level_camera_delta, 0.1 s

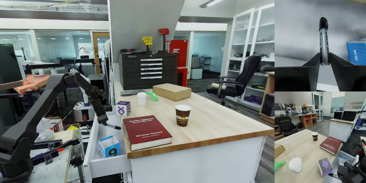R -232 451 816, 25 96 10, 37 0 -93, 17. Camera 414, -1 27 96, 100 3 0

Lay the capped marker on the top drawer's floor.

R517535512505504489494
